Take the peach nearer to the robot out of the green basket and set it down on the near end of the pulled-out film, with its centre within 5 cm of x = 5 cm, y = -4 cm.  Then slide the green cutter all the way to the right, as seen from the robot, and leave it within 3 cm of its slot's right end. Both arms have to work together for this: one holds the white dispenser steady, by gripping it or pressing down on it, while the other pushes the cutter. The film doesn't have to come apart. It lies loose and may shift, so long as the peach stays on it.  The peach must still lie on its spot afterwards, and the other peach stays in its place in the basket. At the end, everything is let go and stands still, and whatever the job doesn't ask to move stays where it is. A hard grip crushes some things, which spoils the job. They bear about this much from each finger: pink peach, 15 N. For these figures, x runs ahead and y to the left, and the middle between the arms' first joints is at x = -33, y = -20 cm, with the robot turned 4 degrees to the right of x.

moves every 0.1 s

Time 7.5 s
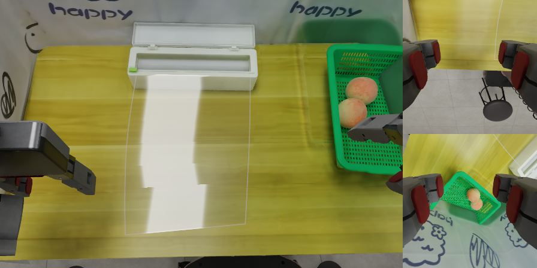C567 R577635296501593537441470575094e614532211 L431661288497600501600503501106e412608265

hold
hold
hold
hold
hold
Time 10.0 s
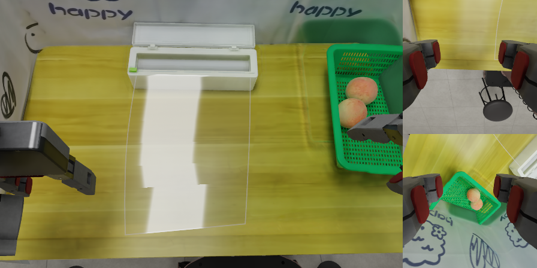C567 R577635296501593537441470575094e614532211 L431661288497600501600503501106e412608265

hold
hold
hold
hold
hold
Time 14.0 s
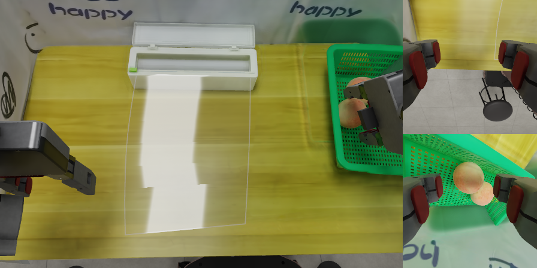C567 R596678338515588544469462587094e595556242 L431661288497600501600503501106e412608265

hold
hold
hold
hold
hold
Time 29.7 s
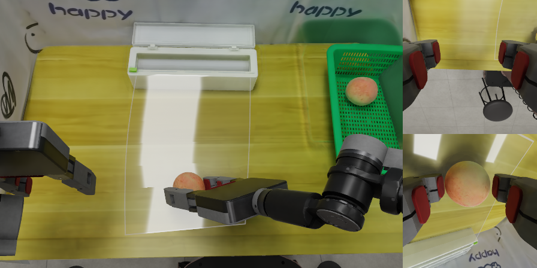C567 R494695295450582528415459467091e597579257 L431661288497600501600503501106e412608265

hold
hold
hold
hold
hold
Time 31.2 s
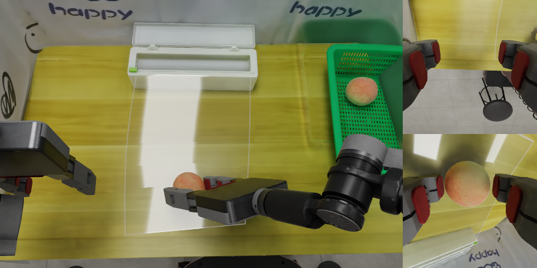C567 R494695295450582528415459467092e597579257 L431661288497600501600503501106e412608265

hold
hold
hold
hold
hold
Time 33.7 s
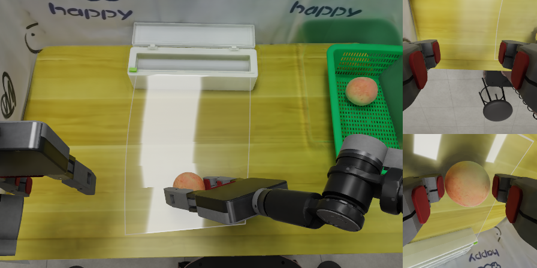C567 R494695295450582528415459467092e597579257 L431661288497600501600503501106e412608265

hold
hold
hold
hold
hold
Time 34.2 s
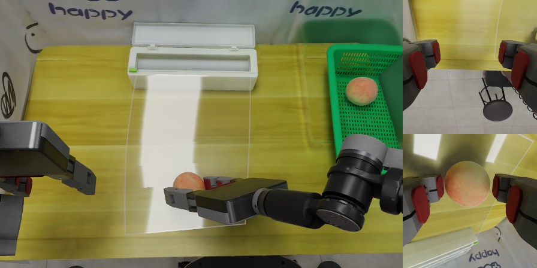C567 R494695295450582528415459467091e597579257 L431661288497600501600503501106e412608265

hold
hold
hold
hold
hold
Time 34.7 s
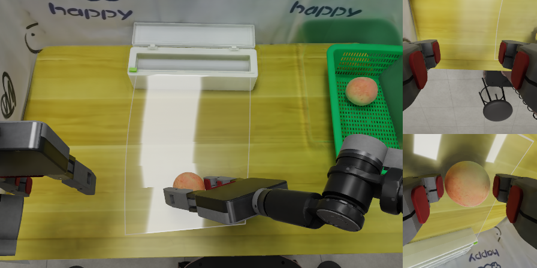C567 R494695295450582528415459467092e597579257 L431661288497600501600503501106e412608265

hold
hold
hold
hold
hold
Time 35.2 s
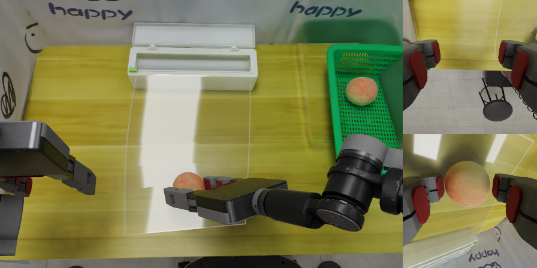C567 R494695295450582528415459467092e597579257 L431661288497600501600503501106e412608265

hold
hold
hold
hold
hold
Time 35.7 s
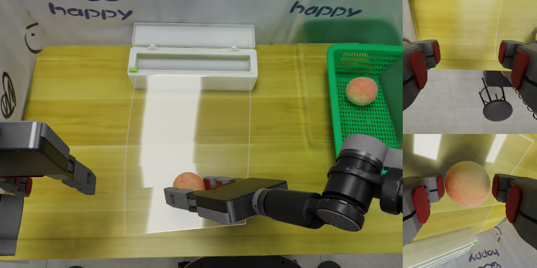C567 R494695295450582528415459467091e597579257 L431661288497600501600503501106e412608265

hold
hold
hold
hold
hold
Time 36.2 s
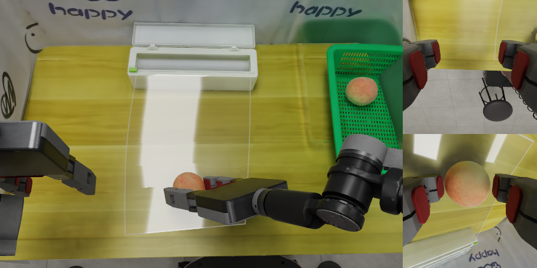C567 R494695295450582528415459467091e597579257 L431661288497600501600503501106e412608265

hold
hold
hold
hold
hold
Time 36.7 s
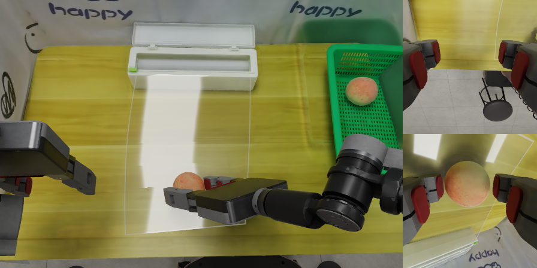C567 R494695295450582528415459467091e597579257 L431661288497600501600503501106e412608265

hold
hold
hold
hold
hold
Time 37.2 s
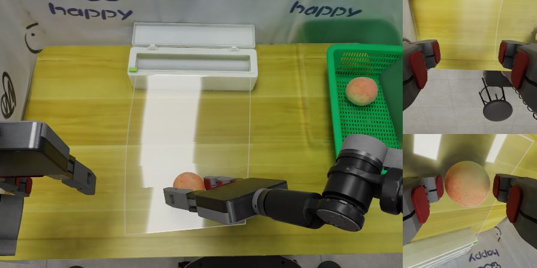C567 R494695295450582528415459467092e597579257 L431661288497600501600503501106e412608265

hold
hold
hold
hold
hold
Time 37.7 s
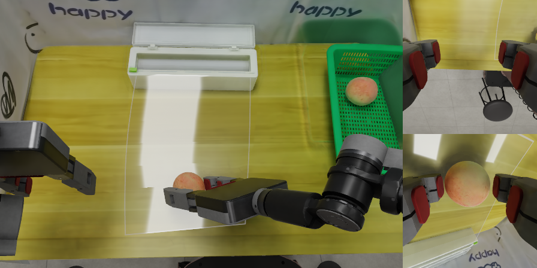C567 R494695295450582528415459467092e597579257 L431661288497600501600503501106e412608265

hold
hold
hold
hold
hold
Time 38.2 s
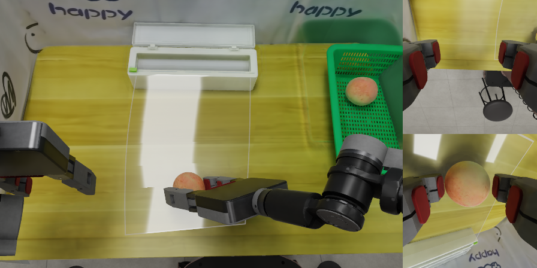C567 R494695295450582528415459467092e597579257 L431661288497600501600503501106e412608265

hold
hold
hold
hold
hold
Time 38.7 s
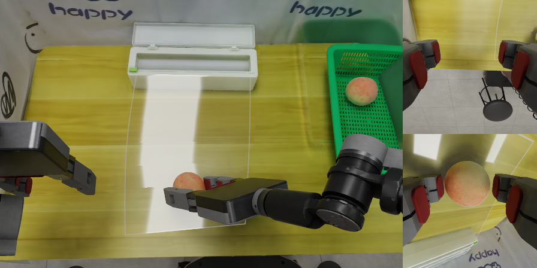C567 R494695295450582528415459467091e597579257 L431661288497600501600503501106e412608265

hold
hold
R502496499 L500500502
R503491498 L500500504501499499500
R508486494497501496500 L501500507501497498500e485491494
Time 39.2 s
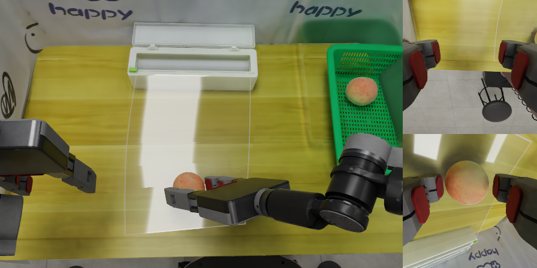C567 R496693294451583527414460468091e598577257 L431661290498600501600502502106e412607264

R512482490495502492500 L500500510501496498500e481488493
R513473491493505493516 L498500520503492497500
R515465493492508495515 L501500529504490495500
R509466507492517501505 L502500533505488493500
R503469519493525505500 L503500536505486492500
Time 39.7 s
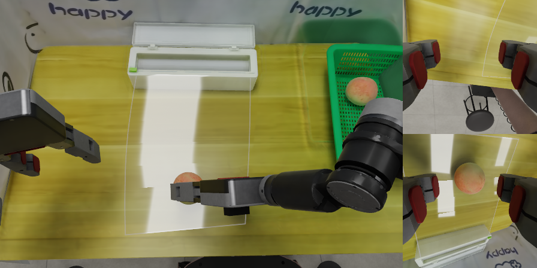C567 R502678293461589523408462492106e597569253 L432660304507599509598491519106e407605262

R499472536495530509500 L503500537505487493500
R498475549497534513500 L503500538505487493500
R499481553499532514500 L504500538505486492500
R500485553499529514500 L505500537506486492500
R502489550498527515500 L505500536506487493500
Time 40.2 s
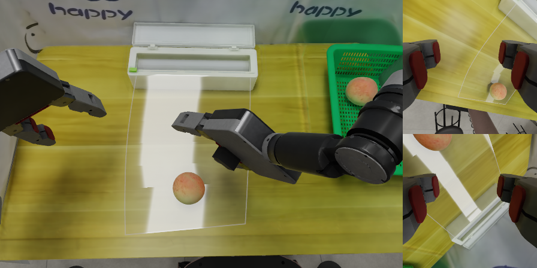C567 R501667319459581541432442545106e596568252 L434660325517596523588475541106e407606262

R503491549498525515500 L505501537505487492500
R506494549498524515500 L506501537505486492500
R507494550498524516500 L506501536505486493500
R508495549499524517500 L506502537505487493500
R510496549499523517500 L507503536505487492500
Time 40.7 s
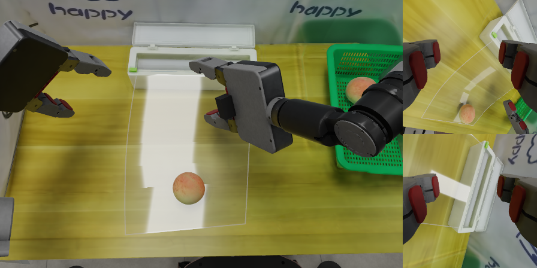C567 R504663347458570558481431570106e595574255 L437660346522590538569458558106e410609263

R514498547499521517500 L508504535505487492500
R514499545499520518500 L508505536505487492500
R516500541498520518500 L509507536505487492500
R519502537498520517500 L509507535505487493500
R525503536497520517500 L510508535505487493500
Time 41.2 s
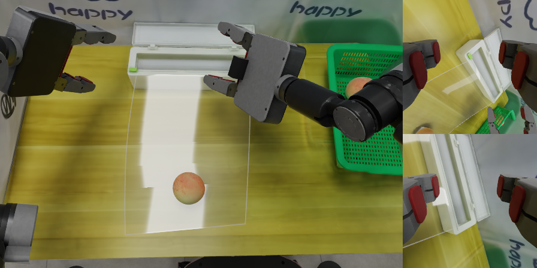C567 R512662370462559571532437570106e595583258 L441663366523581554545442568106e415616263

R530505535497520517500 L510509535505487492500
R533506532497520516500 L510509532505488493500
R535506528496519514500 L509507529505489494500
R531505522497516512500 L507506524503491495500
R525505517498513510500 L507506518502493496500
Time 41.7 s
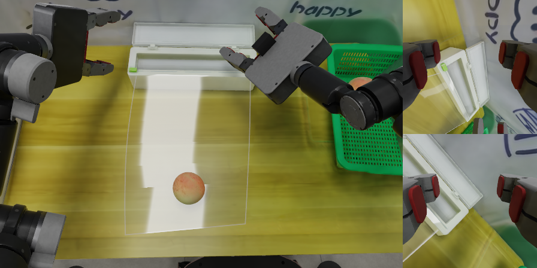C567 R529664386472555579570456556106e595589260 L445666382519574565523432570106e422622264

R519504512498509506500 L505503513502495497500
R513503508499506504500 L503503508501497498500
R506501504500503503500 L501502504
L501501501
hold
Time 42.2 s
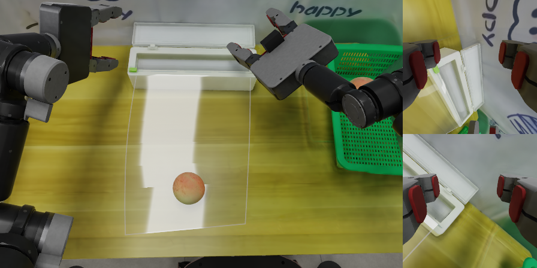C567 R533666388475555580577461551106e595591260 L446667385519572567519431570106e424623264

hold
hold
R512505499496504502500 L501501500
R524510498493509503500 L501503499500501500500
R530515497493511504500 L501506499500502500500
R534520496493512505500 L501507499
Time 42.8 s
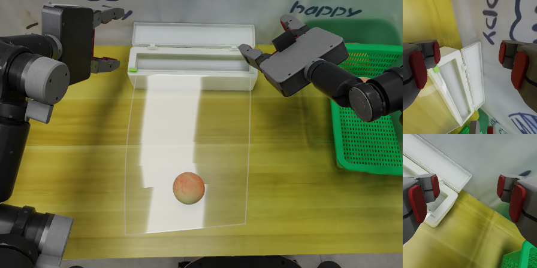C567 R543671387482561577585470543106e595590260 L447669385520572566520431569106e424624264

R524519496495509504500 L501507499500501500500
R512515498498504502500 L501508499
R505512499 L501507499500501500500
R501510500 L501505500
R500508500 L500502500
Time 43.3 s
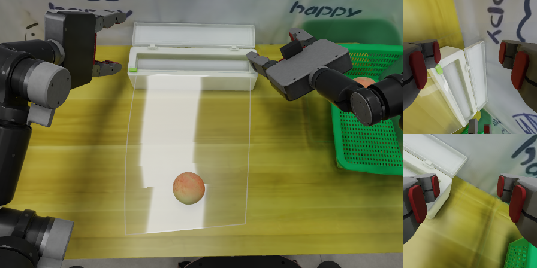C567 R548678387485563576588474539106e595591261 L447672385521572566521431569106e424626263

R500506500 L500502499
R500503500
hold
hold
hold
L507501501
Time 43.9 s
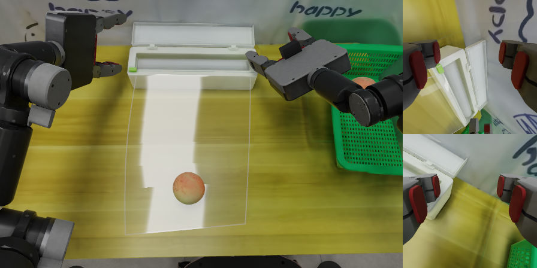C567 R548678387485563577589474539106e595593261 L447672385520572566521431569106e425626263

L514502500
L525501499
L533501499
L540500498501501500500
L545500497501502500500
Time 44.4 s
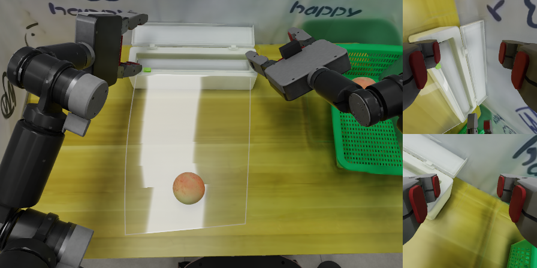C567 R548678387485563577589474539106e595593261 L463672385521571567521430568106e432628263

L552500497501503500500
L553500497
L553500497501502500500
L554499497501503499500
L556500496501503499500
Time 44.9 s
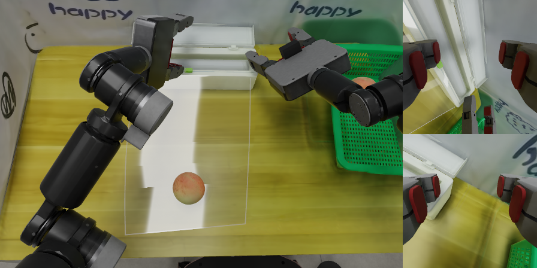C567 R548678387485563577589474539106e595593261 L491673384524570567524429566106e446628265

L554500496501503500500
L553500496
L554499496501502500500
L549498497501503499500
L541499498501503499500
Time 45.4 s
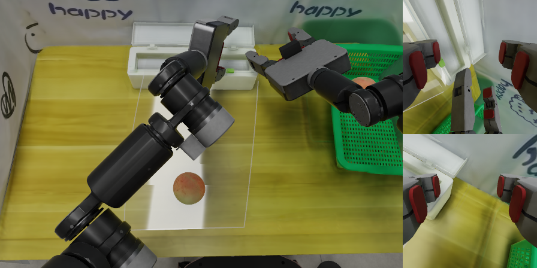C567 R548678387485563577589474539106e595593261 L518673383528569567526428564106e459624265

L530499498
L522500498e504489505
L515500499e498490506
L508499500
L503499500
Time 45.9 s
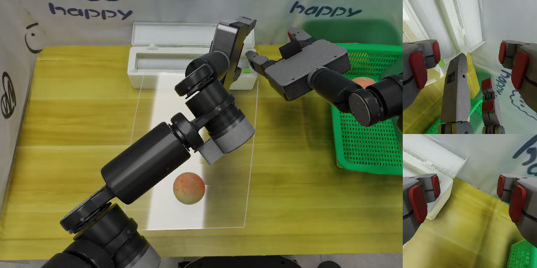C567 R548678387485563577589474539106e595592261 L527673382528569567526427564106e463619267

hold
hold
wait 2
R500495499 L496498501
R500489499501500500500 L490496501
R500481497 L480487497
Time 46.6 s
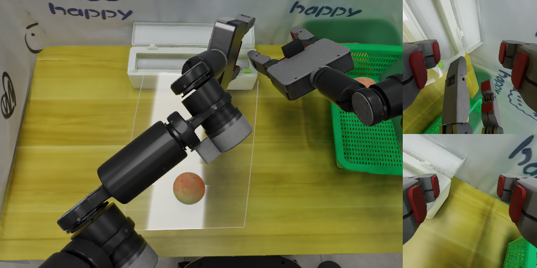C567 R549676387486563577589474538106e595589260 L525670382528568567526427563106e460619267

R500475496 L472479494
R500473494 L469475493e470503505
R501474492 L469474491e471500505
R500480494 L476480493
R500486496 L485486495
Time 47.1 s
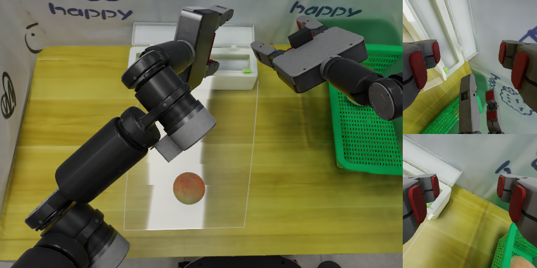C567 R549664384485562577589474538106e595577257 L511659378528569567526427563106e449621268

R500493497e505493501 L492493497
Re505498503 L498498500
hold
hold
hold
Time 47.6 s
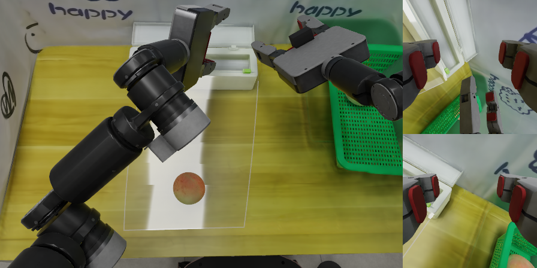C567 R549663383485562577589474538106e596575257 L509658377528569567526427564106e448621269

hold
hold
hold
hold
hold
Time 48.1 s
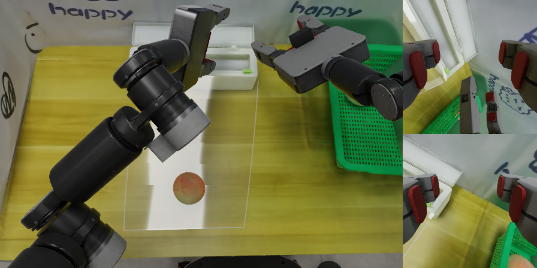C567 R549663383485562577589474538106e596575257 L509658377528569567526427564106e448621269

hold
hold
hold
hold
hold
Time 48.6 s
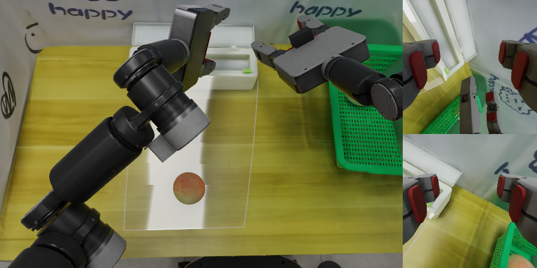C567 R549663383485562577589474538106e596575257 L509658377528569567526427564106e448621269

done
